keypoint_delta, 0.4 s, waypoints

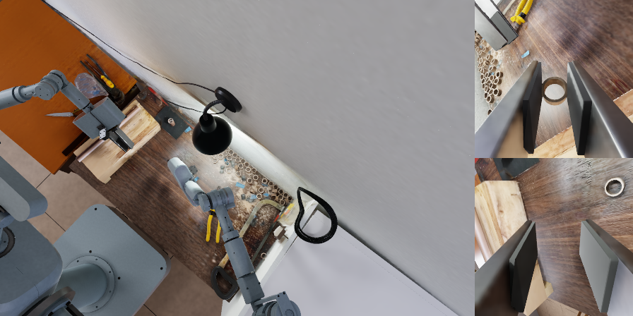R -204 1264 234, -42 78 47, 39 62 -68, 33. L -364 1222 306, 56 63 -54, -82 48 -29, 18. Camera 1382, 2 98 21, 100 -2 0

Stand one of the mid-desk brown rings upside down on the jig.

R489504498521510504535506509 L490495520504493496484516499
